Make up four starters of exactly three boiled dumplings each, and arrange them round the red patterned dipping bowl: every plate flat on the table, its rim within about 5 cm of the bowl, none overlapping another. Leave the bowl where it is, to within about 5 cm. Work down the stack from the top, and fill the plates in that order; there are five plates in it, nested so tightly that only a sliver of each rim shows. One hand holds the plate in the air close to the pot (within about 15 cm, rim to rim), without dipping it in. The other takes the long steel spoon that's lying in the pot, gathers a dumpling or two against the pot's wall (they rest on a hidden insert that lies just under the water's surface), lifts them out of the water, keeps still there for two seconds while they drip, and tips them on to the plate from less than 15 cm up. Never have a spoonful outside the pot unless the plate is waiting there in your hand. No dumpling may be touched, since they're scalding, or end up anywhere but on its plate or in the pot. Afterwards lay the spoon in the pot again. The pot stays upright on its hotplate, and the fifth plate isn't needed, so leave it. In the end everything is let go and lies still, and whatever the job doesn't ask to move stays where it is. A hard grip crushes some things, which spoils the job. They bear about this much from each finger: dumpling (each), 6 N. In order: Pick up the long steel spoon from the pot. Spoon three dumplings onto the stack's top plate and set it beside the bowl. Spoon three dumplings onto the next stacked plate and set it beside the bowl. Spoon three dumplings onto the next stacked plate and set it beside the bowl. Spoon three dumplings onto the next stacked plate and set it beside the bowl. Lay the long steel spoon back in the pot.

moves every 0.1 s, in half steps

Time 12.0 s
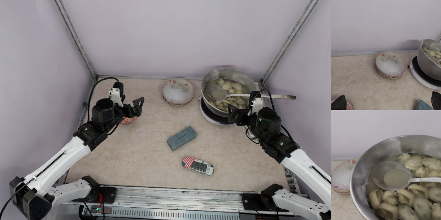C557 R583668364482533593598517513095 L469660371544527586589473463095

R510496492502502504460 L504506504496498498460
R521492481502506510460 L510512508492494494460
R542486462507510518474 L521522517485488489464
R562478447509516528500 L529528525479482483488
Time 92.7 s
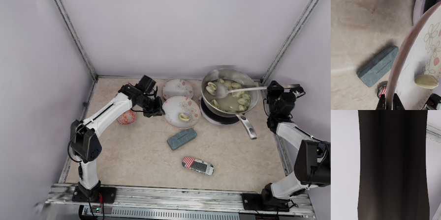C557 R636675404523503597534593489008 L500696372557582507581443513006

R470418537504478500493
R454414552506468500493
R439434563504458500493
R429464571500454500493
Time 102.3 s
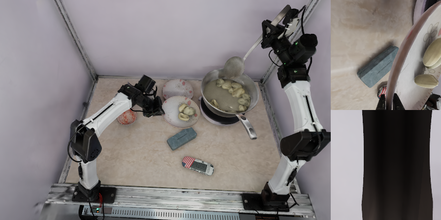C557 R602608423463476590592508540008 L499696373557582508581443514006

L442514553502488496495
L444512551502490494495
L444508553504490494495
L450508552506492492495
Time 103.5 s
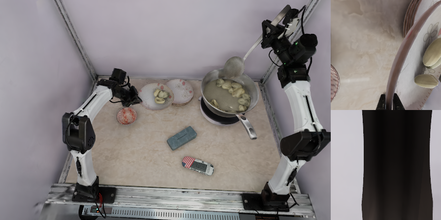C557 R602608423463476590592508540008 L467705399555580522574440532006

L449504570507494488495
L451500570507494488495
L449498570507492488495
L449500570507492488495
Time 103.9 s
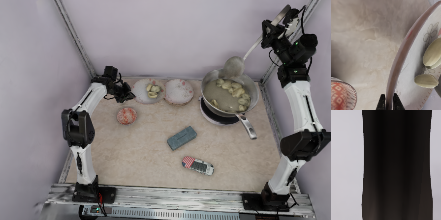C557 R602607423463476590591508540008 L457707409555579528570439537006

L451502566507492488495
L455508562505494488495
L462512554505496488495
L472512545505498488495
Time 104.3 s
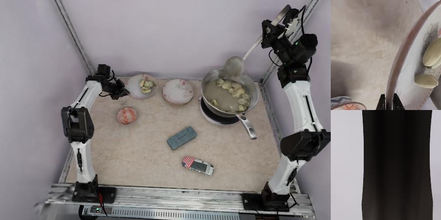C557 R602607423463476590591508540008 L448711417554578533566437541006

L485506531506502490495
L497508522506504490495
L505506518508506490495
L509508516508506490495
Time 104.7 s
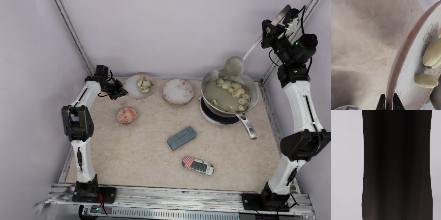C557 R602607423463476590591508540008 L445713420554577534565436542006

L507512514506504490495
L504520510502504490495
L502526504500504492495
L502532500498504492495
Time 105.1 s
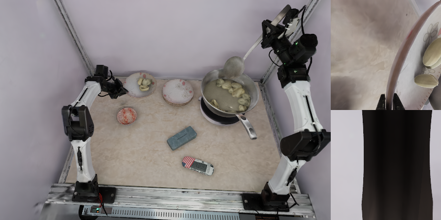C557 R602607423463476590591508540008 L445714422555575536564434540006

L504532498498504492495
L506530498498504492495
L506524500498504492495
L506518500498504492495
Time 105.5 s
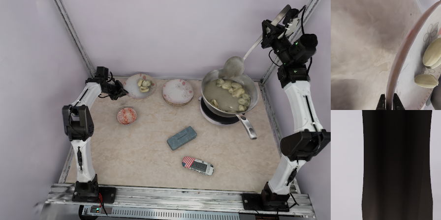C557 R602607423463476590591508540008 L445716422555576536564435540006

L506516500498504492495
L506512498498504492495
L506510498500504492495
L508510498500504492495
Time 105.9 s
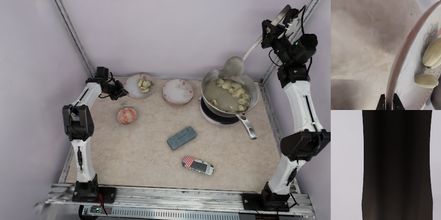C557 R602607423463476590591508540008 L445717422555575536564434540006

L506510498498504494495
L506508498498504496495
L504506498
hold
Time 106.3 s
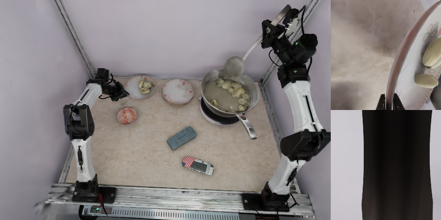C557 R602607423463476590591508540008 L446719421557575534563433540006

L500492500
L500490500
L498492500
L498492500
L498492500
L500492500
L500492500
L500492500
L498500500
L498508500504500500495
L496528500
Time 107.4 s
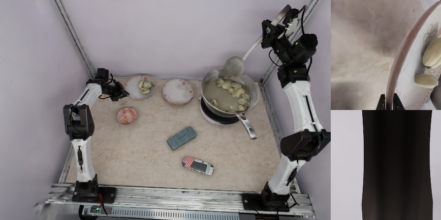C557 R602607423463476590591508540008 L445719422558574534563433539006

L496546502506500500495
L496542500
L496542500
L498538504506500500495
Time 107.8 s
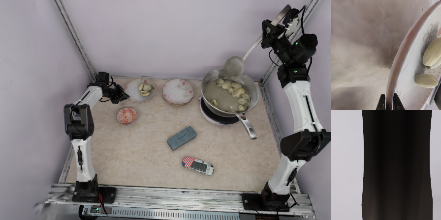C557 R602607423463476590591508540008 L445725421558574534563433539006

L498540502506500500495
L498538500
L498538498
L498536498500500500495
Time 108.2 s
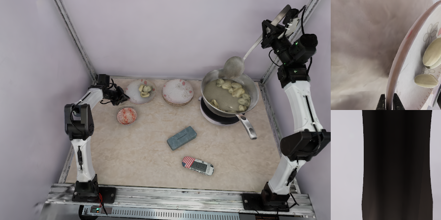C557 R602607423463476590591508540008 L445728421558573536563432538006

L500536496
L500538494
L500540494
L500540492494500500495
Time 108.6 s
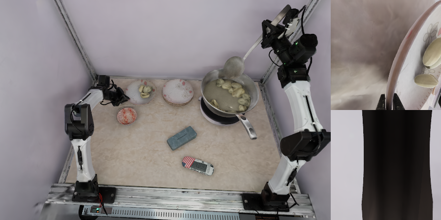C557 R602607423463476590591508540008 L445729420558573536563432538006

L500538492
L500536494
L500534494
L500532494
L500532494
L500532494
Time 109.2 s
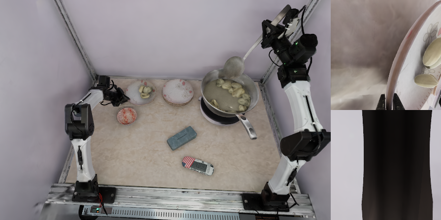C557 R602607423463476590591508540008 L445730420558573536563432538006

L500530494
L500524494
L500510498
hold
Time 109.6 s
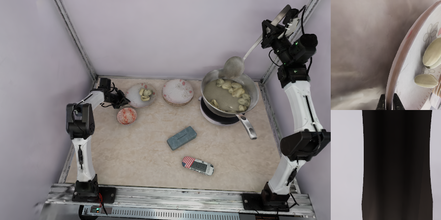C557 R602607423463476590591508540008 L444735419558575533563433540006

L500492504
L500492502
L500494502
L500494500
L500494500
L500494500
L500494500
L500494500
L500494500
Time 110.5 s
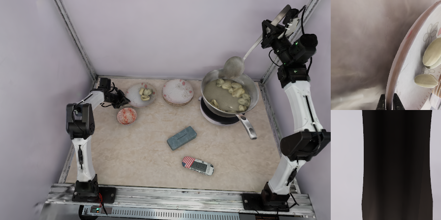C557 R602607423463476590591508540008 L444734420558574534563433539006

L500494500500500500522
L500496500500500500522
L498496500500498500519
L490506496496496506500
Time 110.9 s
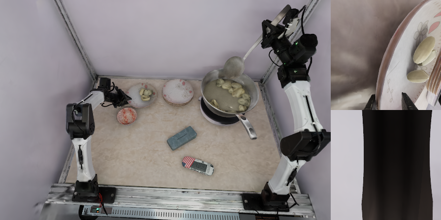C557 R602607423463476590591508540008 L446733420561571535561430537026

L490508494494496506500
L490506494496496506500
L490506494496496506500
L490506494496496506500
L490504494494496506500
